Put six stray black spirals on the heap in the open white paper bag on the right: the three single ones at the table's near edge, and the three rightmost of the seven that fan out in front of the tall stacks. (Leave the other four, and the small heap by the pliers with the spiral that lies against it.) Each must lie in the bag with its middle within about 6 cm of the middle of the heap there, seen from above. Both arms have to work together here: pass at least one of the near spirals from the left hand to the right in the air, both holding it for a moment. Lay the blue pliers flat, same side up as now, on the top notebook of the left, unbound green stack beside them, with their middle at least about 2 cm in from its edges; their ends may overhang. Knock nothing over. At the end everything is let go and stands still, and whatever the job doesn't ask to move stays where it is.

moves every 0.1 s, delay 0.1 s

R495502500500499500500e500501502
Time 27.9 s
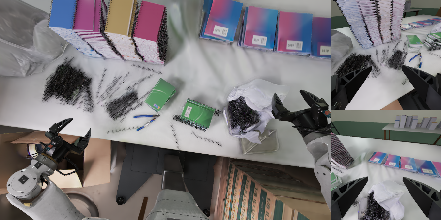C588 R604667273489558581599501512090e633621147 L416697247538559571587504451090e437681140

R480506501498495501500e502504508
R458511502497489503500e503507517
R438516500496484503500e503509525
R423520494494480502500e503508533
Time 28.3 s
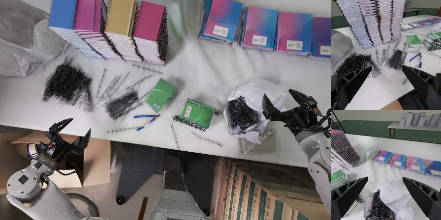C588 R586672273475562575596505528090e633623155 L416697247538559571587504451090e437681140

R411521487492475501500e502506540
R408522478491472499500e500500545
R413523468491471495500e496492548
R424526457491470491500e493485549
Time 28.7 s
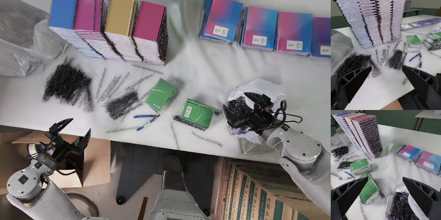C588 R551682263452571552578508562090e632622171 L416697247538559571587504451090e437681140

R439529450490470487500e489478547
R459532447489472483500e486472544
R480532447490475481500e483466539
R500530452491479480500e481463530
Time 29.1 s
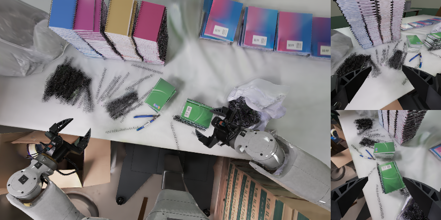C588 R537694242457588522552504585090e627611187 L416697247538559571587504451090e437681140

R515526458492483479500e481463524
R524521466493487480500e481466518
R528515473494490483500e483470512
R525510482496493487500e487477507
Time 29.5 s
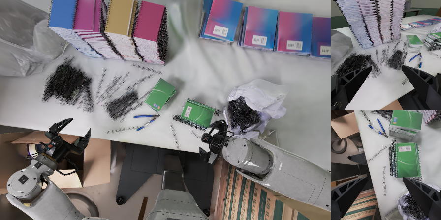C588 R545702230477597508538501593090e621601194 L416697247538559571587504451090e437681140

R516505490498496492500e492486504
R507502495499499496500e496495502
R502501498
hold
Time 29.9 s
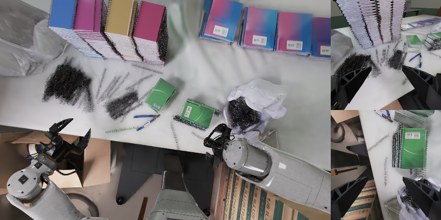C588 R549703227484598506535500594090e618596195 L416697247538559571587504451090e437681140

hold
hold
R500509499500499500460
R501519499500500500460
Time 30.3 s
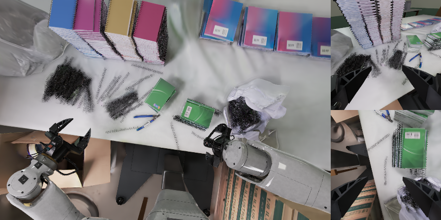C588 R549705227483598506535500594066e618597197 L416697247538559571587504451090e437681140

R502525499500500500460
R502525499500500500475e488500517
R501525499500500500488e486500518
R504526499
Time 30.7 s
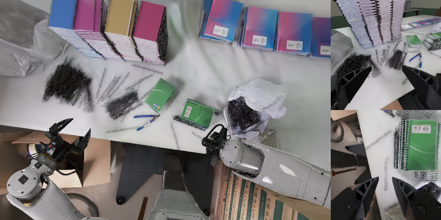C588 R549714227483598507535500594033e616599201 L416697247538559571587504451090e437681140

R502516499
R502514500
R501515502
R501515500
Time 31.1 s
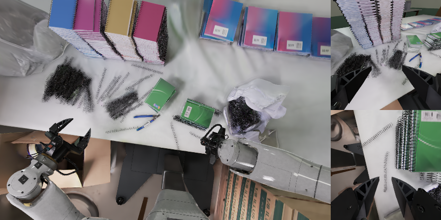C588 R550721226483598506535500594033e614601205 L416697247538559571587504451090e437681140

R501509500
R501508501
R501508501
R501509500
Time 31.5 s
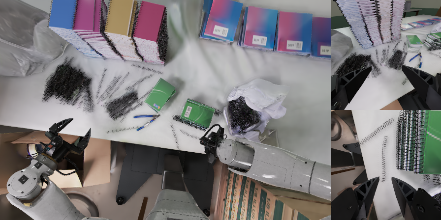C588 R550724226483598506535500594033e613604207 L416697247538559571587504451090e437681140

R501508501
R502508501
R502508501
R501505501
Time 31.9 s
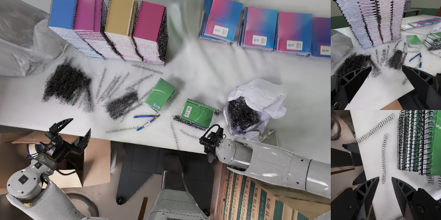C588 R550727226483598506535500594033e612606208 L416697247538559571587504451090e437681140

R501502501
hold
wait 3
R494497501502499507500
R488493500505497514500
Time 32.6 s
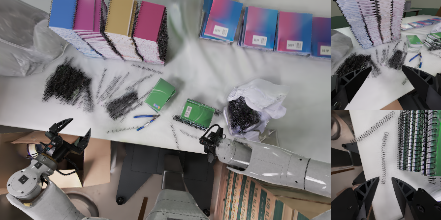C588 R548727227476597509533500594033e614606207 L416697247538559571587504451090e437681140

R493495497503498509500
R499498497
hold
hold
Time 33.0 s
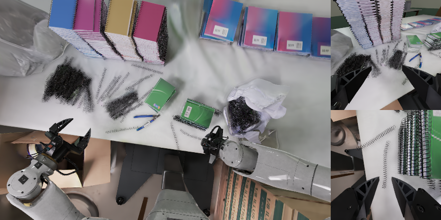C588 R547726226472595510532500595033e616607204 L416697247538559571587504451090e437681140

R499502499
R497506499
R496509500
R496510501500500501500
R496510501
R497509500
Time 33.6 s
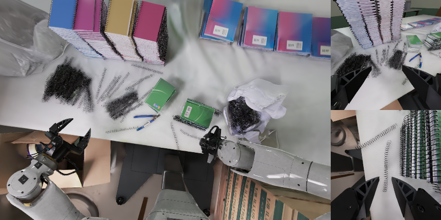C588 R545730226471595510532500595033e615610206 L416697247538559571587504451090e437681140

R498507501
R499505501
R499504502
R498504501
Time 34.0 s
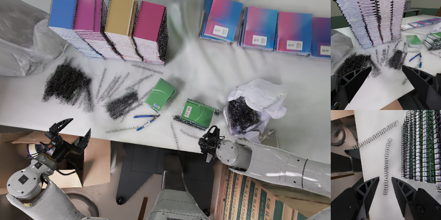C588 R545732226471595510532500595033e614611208 L416697247538559571587504451090e437681140

R498504501
R498504501
R498504502
R498504501
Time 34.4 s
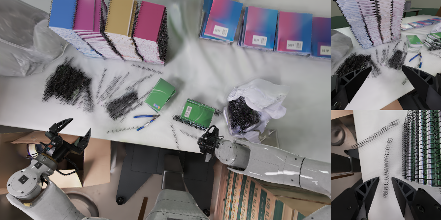C588 R544734226471595510532500595033e613612209 L416697247538559571587504451090e437681140

R498504501
R498505501
R499505501
R499504501
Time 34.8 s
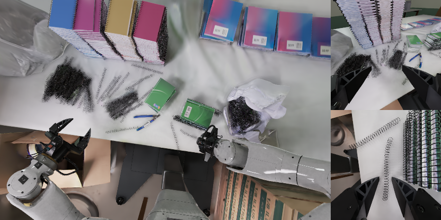C588 R544736226471595510532500595033e612614210 L416697247538559571587504451090e437681140

R499504501
R500500500
R500500500
hold
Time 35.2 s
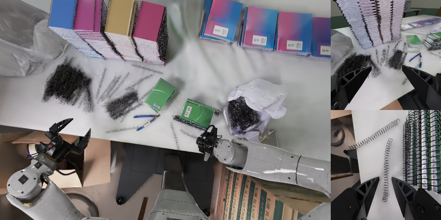C588 R543735226471595510532500595033e612614210 L416697247538559571587504451090e437681140

hold
hold
R500499501500499500486
R500499502500499500486
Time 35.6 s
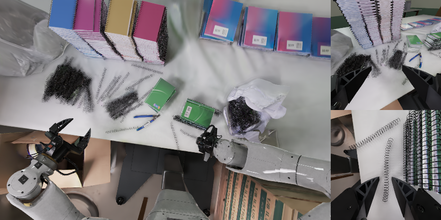C588 R543735226470595509532500595027e612614210 L416697247538559571587504451090e437681140

R501499502501499500474
R501500501501500500481
R500500500500500500490
R500500499500500501490
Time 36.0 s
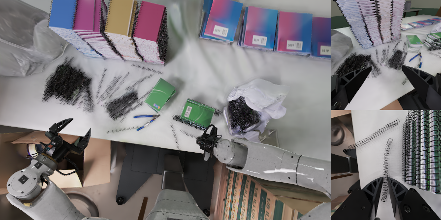C588 R544735227471595510531499595011e612613210 L416697247538559571587504451090e437681140

R500500499500500501490
R504487498
R508473497
R513458497
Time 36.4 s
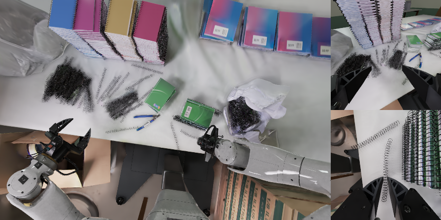C588 R545730226470595510531500595011e615609205 L416697247538559571587504451090e437681140

R516449496
R519446501502502498490
R523447506503504496490
R526450514504507492490
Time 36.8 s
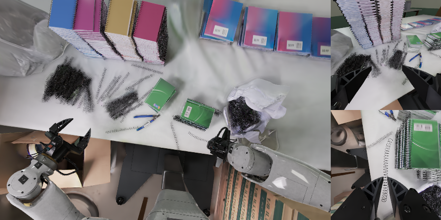C588 R554709226474596511533498594011e621597190 L416697247538559571587504451090e437681140

R529454521506509489490
R530456524507509488490
R530456525507509488490
R531455526508510488490e481462483
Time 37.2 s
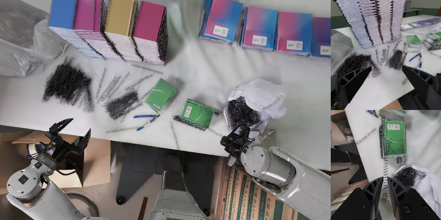C588 R566692234493598520544485589011e621587179 L416697247538559571587504451090e437681140

R532455527508510488490e474457485
R531463522506508488490
R524471517505506491490
R511485509503503495490e485483496
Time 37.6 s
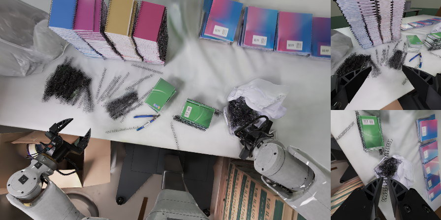C588 R578676242511595529551470581011e614576174 L416697247538559571587504451090e437681140

R503494505e488487500
R502499501
hold
hold
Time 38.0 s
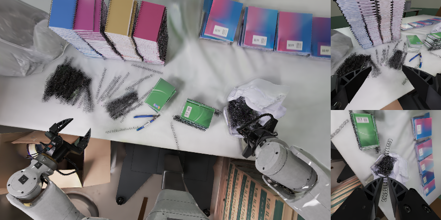C588 R578675243512595529551469580011e612573174 L416697247538559571587504451090e437681140

hold
R505511504
R510523508
R513533507499501499490e489497524
R513534508e485496528
R515534506
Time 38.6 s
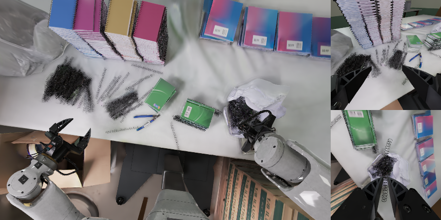C588 R583688247513594530551468580011e610574181 L416697247538559571587504451090e437681140

R509522503
R508522503499501499490
R510528508e497511523
R511532506e498514524
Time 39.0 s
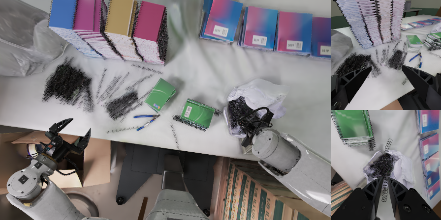C588 R586696250514594530552468579011e609577188 L416697247538559571587504451090e437681140

R512532504
R511533504
R510534502
R510534502
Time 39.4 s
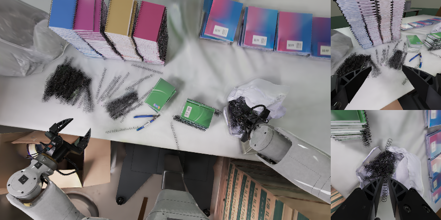C588 R590709252514594530551467579011e609584197 L416697247538559571587504451090e437681140

R508528501
R507522500
R505516501
R504514501
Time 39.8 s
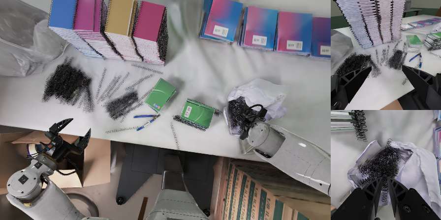C588 R593718252514595529551468579011e610589202 L416697247538559571587504451090e437681140

R502508500500501500518
R500503500500501500518
R499501500500500500514
hold
